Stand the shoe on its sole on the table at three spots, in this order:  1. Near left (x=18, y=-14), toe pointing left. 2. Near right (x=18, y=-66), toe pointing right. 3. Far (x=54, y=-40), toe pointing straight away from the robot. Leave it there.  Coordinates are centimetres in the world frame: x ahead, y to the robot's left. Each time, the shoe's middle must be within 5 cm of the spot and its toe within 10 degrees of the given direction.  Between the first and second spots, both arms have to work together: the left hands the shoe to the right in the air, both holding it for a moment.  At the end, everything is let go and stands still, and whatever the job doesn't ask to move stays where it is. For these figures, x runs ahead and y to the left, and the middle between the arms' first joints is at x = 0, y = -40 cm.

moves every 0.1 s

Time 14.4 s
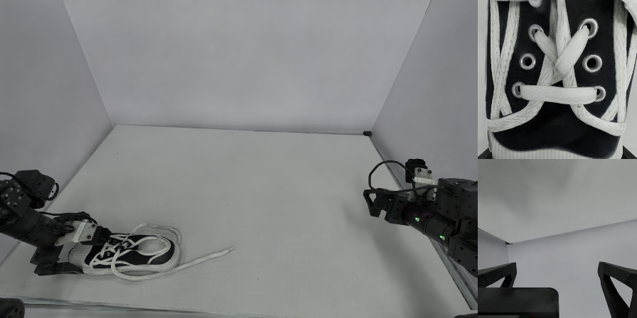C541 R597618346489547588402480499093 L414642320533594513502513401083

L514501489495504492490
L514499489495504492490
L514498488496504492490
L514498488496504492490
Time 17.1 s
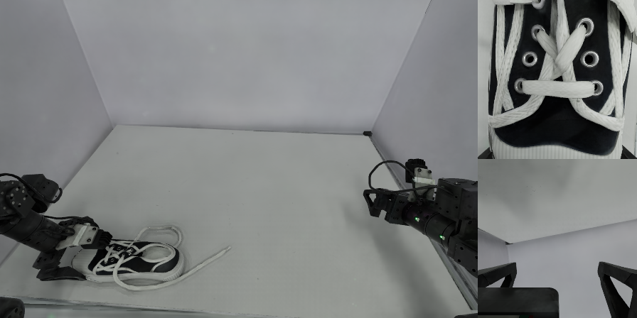C541 R597618346489547588402480499093 L418644316541591504500505400083

L500516501495500490490
L500511502498502493490
L500505502501503496490
L499502502503504499514
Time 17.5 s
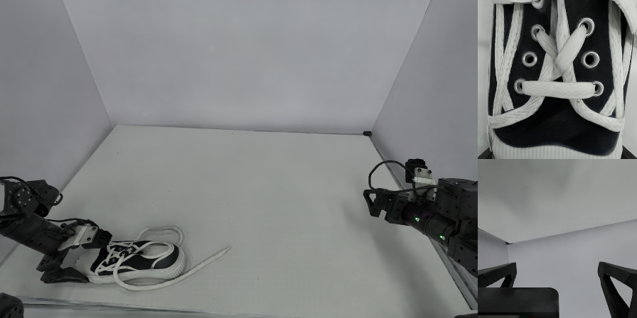C541 R597618346489547588402480499093 L418647316548588501502500400083

L499502501502503500511
L499501500502503500510
L498502498
L493502496500502503500
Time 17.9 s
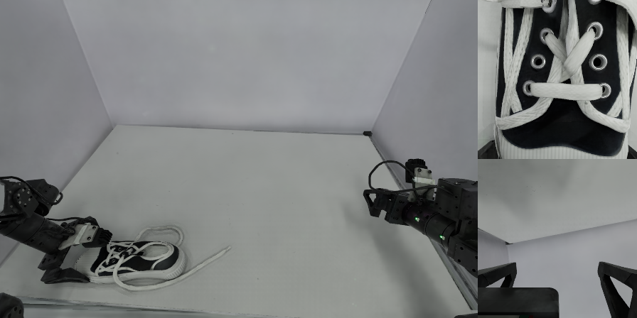C541 R597618346489547588402480499093 L418647317549587503501503400092

L488501496501502504500
L485501496501501506500
L484501495502501507500
L484501495502502509500
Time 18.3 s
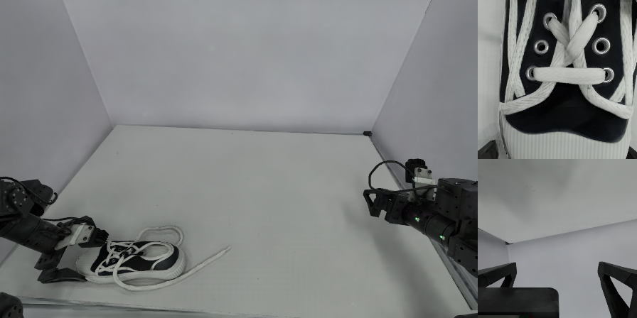C541 R597618346489547588402480499093 L416647318548587506502506400092

L484501495501502509500
L484502493500501509500
L483503492500501509500
L483502492500501509500
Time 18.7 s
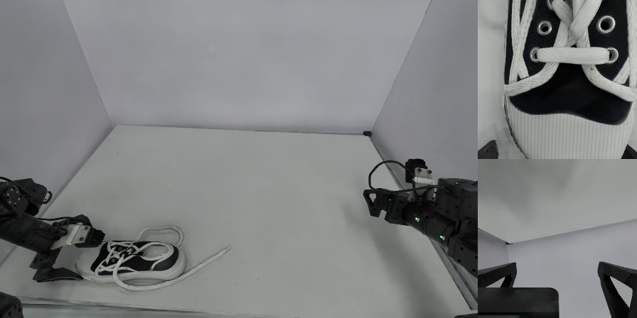C541 R597618346489547588402480499093 L413646319545589509502509400092

L487502491499501508500
L490503490498501507500
L493504489497501506500
L494504489497501505500
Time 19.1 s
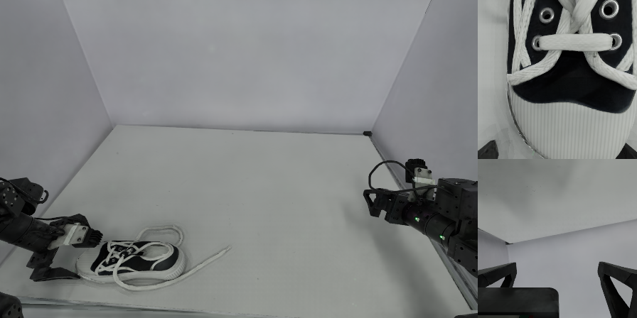C541 R597618346489547588402480499093 L412646319543590511501511401092

L494504489496501505500
L494503490497501505500
L495503491497501504500
L497502492497500503500
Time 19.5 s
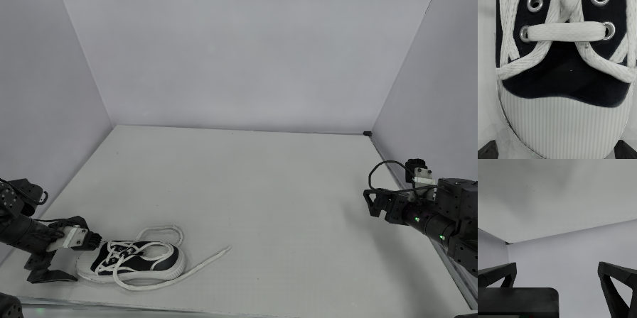C541 R597618346489547588402480499093 L410646318540591509500510401092

L498501494497500501500
L500501496
L500500499
hold
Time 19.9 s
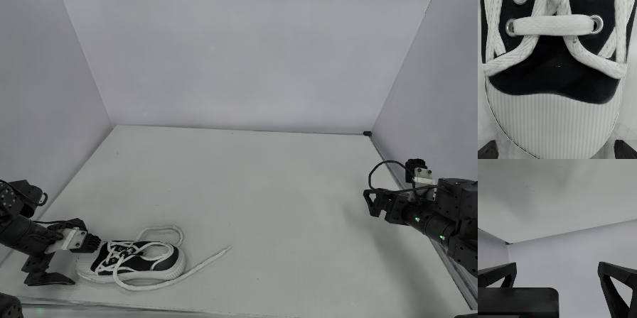C541 R597618346489547588402480499093 L410647316539592507500508400092

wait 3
L507500501
L514500501498500499500
L519500501497500498500
L520500502497499498500
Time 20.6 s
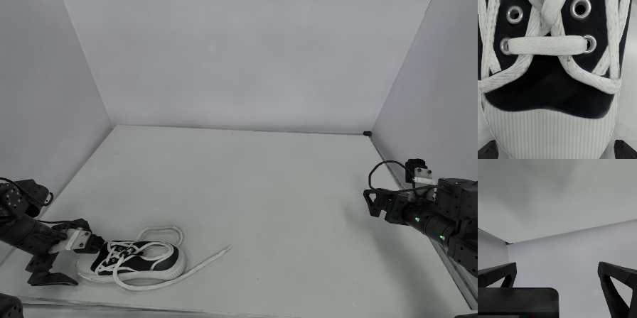C541 R597618346489547588402480499093 L413647316539592505498506400092

L517500503498498498500
L513500503499497498500
L512500504499497498500
L512500504499497497500
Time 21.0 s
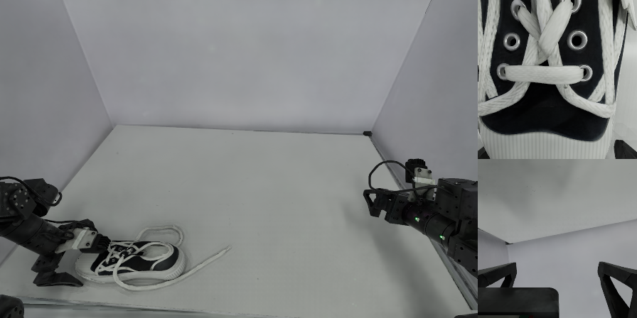C541 R597618346489547588402480499093 L416647315539592502498503400092

L513500504499498497500
L514500504499498497500
L513500504499498497500
L511500505500498497500
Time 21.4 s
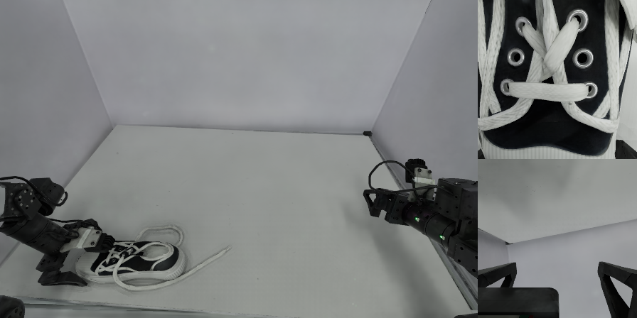C541 R597618346489547588402480499093 L418647316539592502499502400092

L509500504500499497500
L508500504501499497500
L507499504501499497500
L507499504501499497500
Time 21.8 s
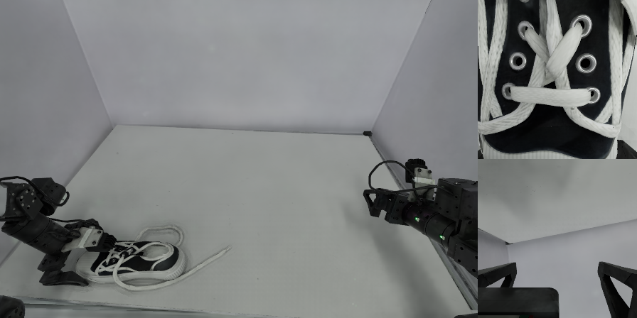C541 R597618346489547588402480499093 L418647316539592501500502400092

L507499503500499497500
L505499502500500498460
L503500502500500498460
L502499500500500499460
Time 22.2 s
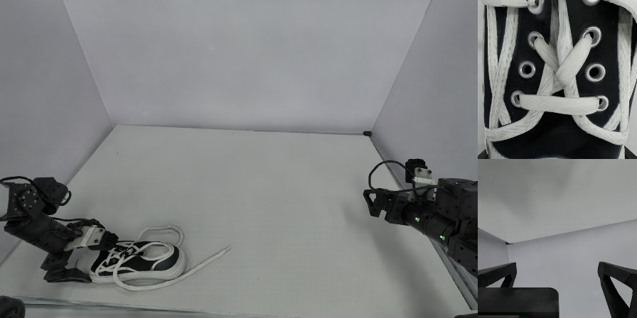C541 R597618346489547588402480499093 L419647317541591502500502400085

L502499500500500499460
L502499500500500499460
hold
hold
L502499499
L502499499
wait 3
L505491503503500500490
L508483507507499502490
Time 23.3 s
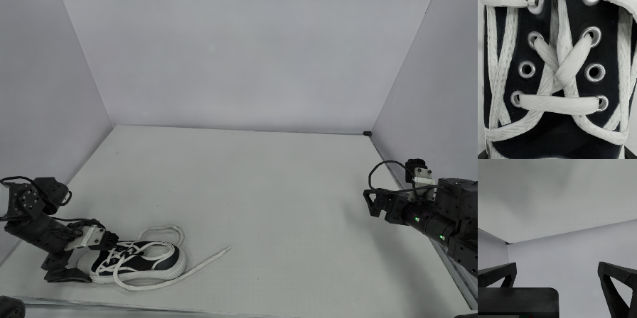C541 R597618346489547588402480499093 L420647317541591502500502400085

L515473515514499503490
L518465522519497505490
L511472520516496505490
L511476525518494505490
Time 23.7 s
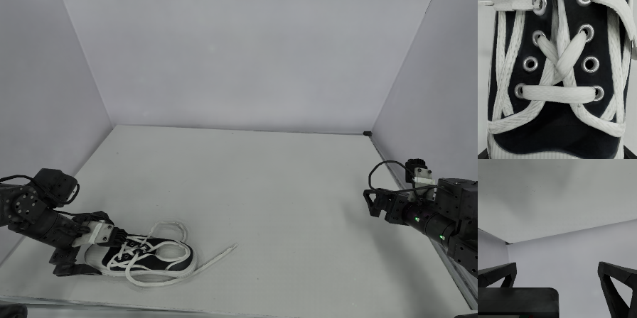C541 R597618346489547588402480499093 L427639318539591512497515401085

L512477533522493506490
L517474542529493507490
L522471550534493506490
L520472554536490505490
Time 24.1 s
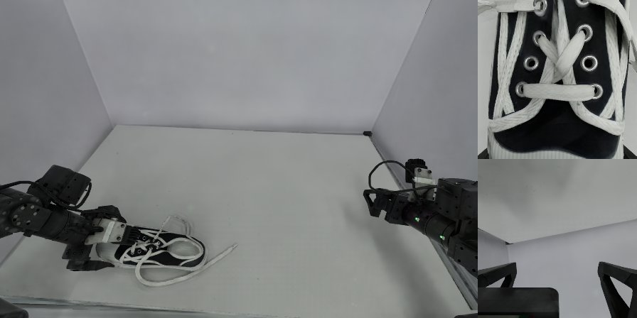C541 R597618346489547588402480499093 L434636322535590526494530405085

L519472558538489504490
L520469561540488503490
L521464564543488502490
R496492501499500504500 L522461566544488501490
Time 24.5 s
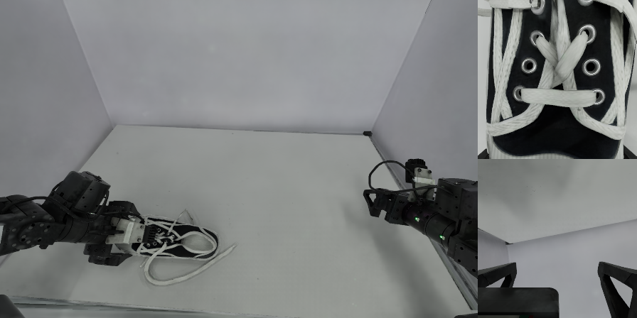C541 R597618346489547588402480499093 L442635329531584545490550414085

R491484502499500507500 L523459567545488500490
R484471505497501513500 L521458564544488498490
R478458507498501517500 L520455562543488497490
R478459506497501518500 L516453556540489496490
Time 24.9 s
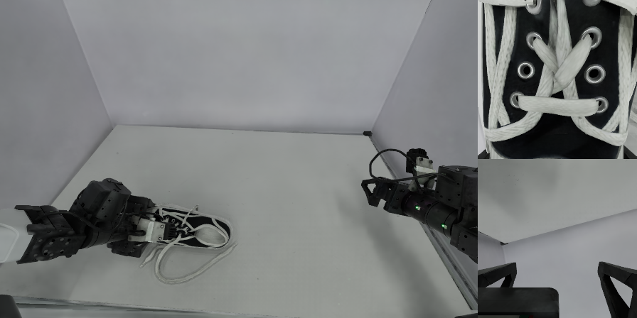C541 R593610349485546588404471499093 L449635338527573563487568427085

R478462503495502519500 L517448554539489495490
R478466501493502520500 L518443551539490495490
R476466501493501520500 L519441549539490494490
R473460503493501523500 L528424547539488492490
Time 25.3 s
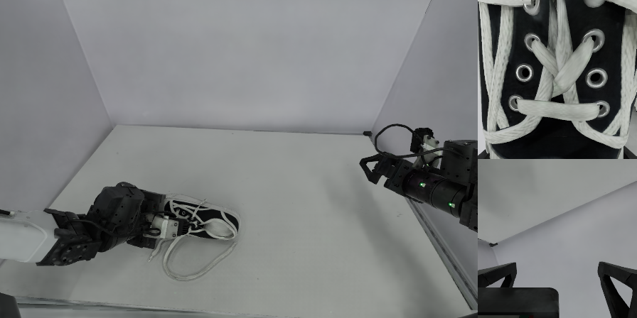C541 R587597350479544587410455501093 L455633345525561575484579441085

R480475502492501518500 L521426541534488491490
R486488500493500513500 L515428536529488489490
R493500497494500507500 L507434533525489487490
R485487499494500512500 L515422536527487487490
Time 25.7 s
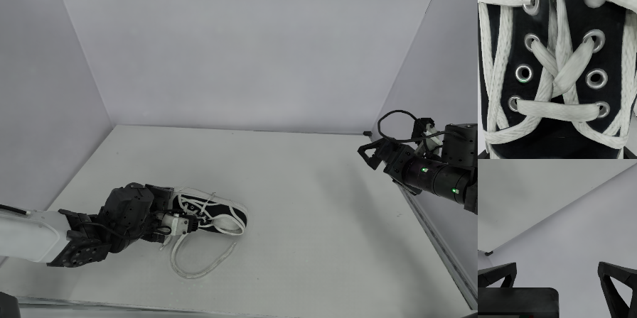C541 R583592351475545586416445505093 L459629347525554581482584450085

R486485500495500511500 L515425534526487487490
R486483501497499509500 L514427533525488487490
R482475502497499514500 L519416529523487485490
R485482501496499511500 L512424526521487486490
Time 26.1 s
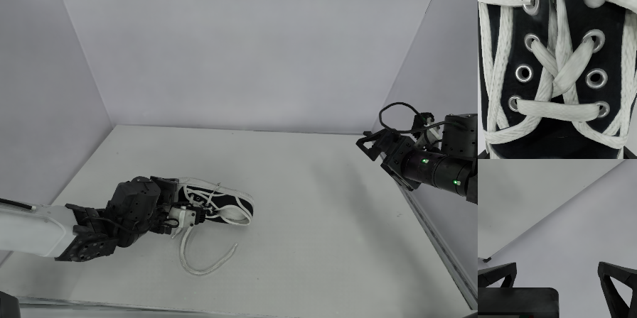C541 R580587352472545585422438506093 L464622350524547585483588456085

R486483501497499509500 L510428525520487486490
R482475502496500514500 L515419524520486485490
R485483501496499511500 L507429522518485487490
R487484501497499510500 L505432522517485486490
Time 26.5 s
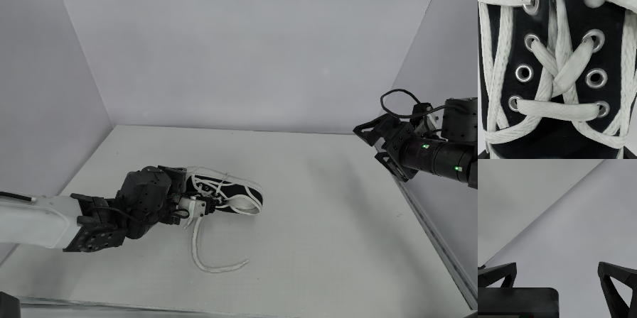C541 R576581353468543584428431508093 L470614352524543587484590460085

R483477502496499514500 L511420520517485483490
R485482501496500511500 L504430518515485485490
R476467504496500517500 L513413518515483484490
R481476501497499514500 L509421517515484483490
